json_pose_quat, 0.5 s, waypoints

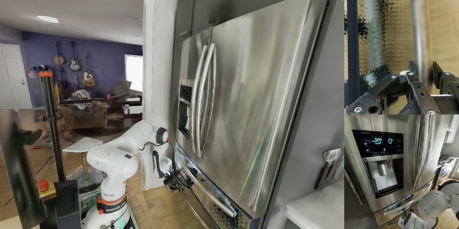R 585 189 -352, 44 -55 -71, -74 23 -64, 27. Camera -109 -624 600, 54 80 -26, 84 -54 7
{"arm": {"position": [0.585, 0.189, -0.352], "rotation": [0.042, -0.491, 0.783, -0.380], "gripper": 0.027}}

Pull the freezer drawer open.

{"arm": {"position": [0.463, 0.208, -0.354], "rotation": [-0.010, -0.479, 0.787, -0.388], "gripper": 0.000}}
